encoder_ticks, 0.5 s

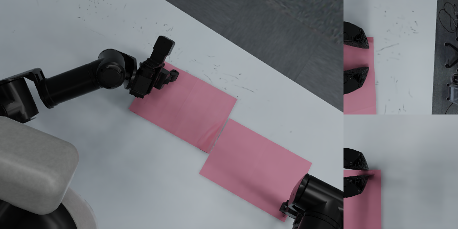R joints -57 -61 59 -69 113 -81 -7, 395 -514 20, 0 0 -100, -9 100 0, 8. L joints -35 11 -39 -78 73 44 61, 571 56 13, 58 4 -82, 6 -100 -1, 36. Camera 170 -241 1215, 22 16 -96, 58 -82 0
1405,1351,2715,1264,3330,1127,1970,8,1645,2172,1601,1160,2883,2546,2747,36

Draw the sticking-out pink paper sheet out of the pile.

1323,1386,2839,1387,3494,1197,1762,0,1645,2172,1600,1160,2883,2546,2747,35
